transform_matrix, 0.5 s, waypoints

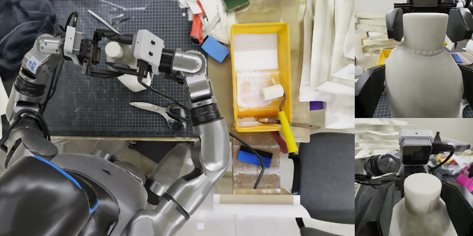R 272 116 219, -34 94 -1, 94 34 -1, 46. L 276 112 177, 38 -93 2, -93 -38 1, 74. Camera 230 -93 698, -2 5 -100, 50 -86 -5
right matrix: 0.003 0.941 -0.338 0.272 0.016 0.338 0.941 0.116 1.000 -0.009 -0.014 0.219; gripper: 0.046
left matrix: 0.004 -0.927 0.375 0.276 0.026 -0.375 -0.927 0.112 1.000 0.014 0.023 0.177; gripper: 0.074

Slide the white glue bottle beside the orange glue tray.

right matrix: 0.007 0.941 -0.338 0.275 -0.003 0.338 0.941 0.114 1.000 -0.005 0.005 0.226; gripper: 0.000
left matrix: 0.009 -0.926 0.378 0.277 0.016 -0.378 -0.926 0.112 1.000 0.015 0.012 0.174; gripper: 0.033
